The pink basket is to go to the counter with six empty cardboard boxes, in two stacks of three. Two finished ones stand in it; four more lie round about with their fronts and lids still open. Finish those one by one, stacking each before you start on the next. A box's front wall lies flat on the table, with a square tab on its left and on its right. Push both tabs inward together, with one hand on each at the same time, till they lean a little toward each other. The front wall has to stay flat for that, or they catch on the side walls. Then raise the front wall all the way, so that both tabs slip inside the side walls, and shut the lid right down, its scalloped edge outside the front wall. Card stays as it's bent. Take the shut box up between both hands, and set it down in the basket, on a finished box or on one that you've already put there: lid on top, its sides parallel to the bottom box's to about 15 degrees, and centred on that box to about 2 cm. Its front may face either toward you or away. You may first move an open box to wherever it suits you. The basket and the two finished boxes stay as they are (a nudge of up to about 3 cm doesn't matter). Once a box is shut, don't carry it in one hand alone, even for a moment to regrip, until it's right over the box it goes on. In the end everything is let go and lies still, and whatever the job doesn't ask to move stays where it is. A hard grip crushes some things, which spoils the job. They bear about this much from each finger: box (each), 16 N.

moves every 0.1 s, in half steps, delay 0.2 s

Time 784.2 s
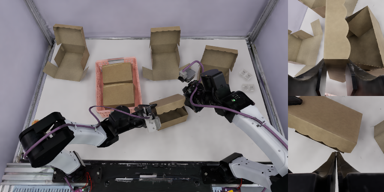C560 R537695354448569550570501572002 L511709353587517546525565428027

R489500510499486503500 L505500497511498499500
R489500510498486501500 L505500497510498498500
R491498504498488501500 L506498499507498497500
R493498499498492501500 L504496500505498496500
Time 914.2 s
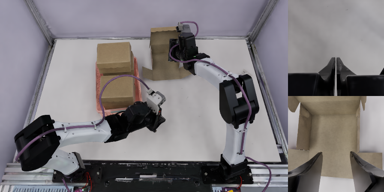C560 R533708428481552583598513514045 L518712343574545550564475427002

R542546509494508478500 L512516516514482498500
R540544505492508479500 L507510519512480497500
R540542501493506481500 L503506521512480497500
R539540499491506482500 L501502521512480497500
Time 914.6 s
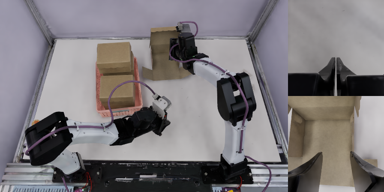C560 R535710432485550585599509512045 L524715342574543551564478426002

R539540499490506483500 L501498521512482497500
R541544498490506483500 L500496524512482497500
R541546498490506483500 L502496523512482497500
R539546495488506484500 L500492524511482495500
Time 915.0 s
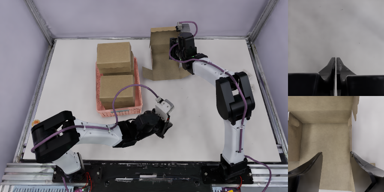C560 R535710434487548587599507512045 L526718340574543552564479426002

R538544491488506484500 L497488526509482496500
R534542488487506486500 L494482529509482496500
R535538486487506486500 L492480530509482496500
R533540486487504486500 L492480530508482494500
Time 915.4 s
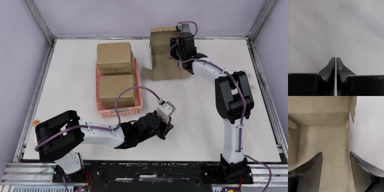C560 R536711435488548587599506511045 L527720340574543552564480426002

R533540486487504486500 L492482530509482496500
R531540485487504486500 L493482528509484496500
R524538484486504489500 L493486523507486497500
R514534482488502493500 L495490518505490497500
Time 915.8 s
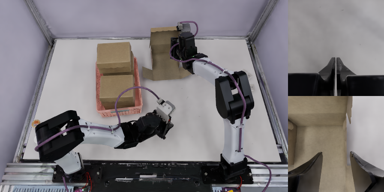C560 R538711436490548587599504510045 L527719341573542554566481427002

R505526487491500495500 L496494511504494498500
R502516490 L498496505
R499510494
R499510494
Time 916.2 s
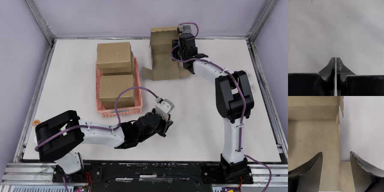C560 R540714434493552585600500508045 L526717343570539559569482430002

R498506496
R498504496
hold
R498496501
